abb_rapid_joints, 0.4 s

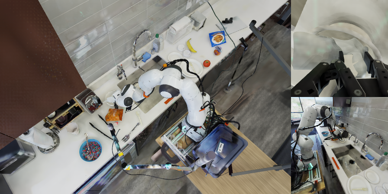R joints 28 32 3 -114 -92 163 72, 571 353 237, 59 4 -81, -56 74 -37, 38. Camera -145 622 1713, 34 -30 -89, -65 -76 0
MoveAbsJ [27.7,31.5,3.0,-114.5,-92.1,163.4,72.4], vmax, fine, tool0;
g_MoveTo 38.4;

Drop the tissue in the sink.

MoveAbsJ [24.4,18.6,6.0,-124.1,-77.6,163.5,57.2], vmax, fine, tool0;
g_MoveTo 4.3;
